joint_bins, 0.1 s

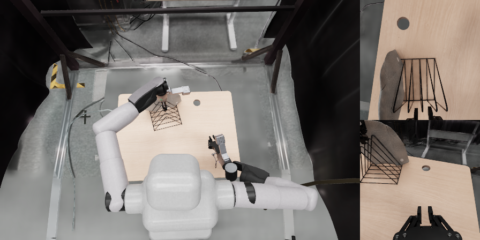R joints -25 75 -40 -130 50 -8 -40, 321 -204 158, 82 22 -53, 26 -97 0, 14. L joints -82 17 95 -65 -15 59 -70, 505 69 192, 0 -2 -100, -98 -22 1, 20. Camera -8 6 1379, 34 -2 -94, -4 -100 1

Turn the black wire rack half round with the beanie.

128 128 128 128 128 128 128 48 129 128 129 129 126 127 130 75
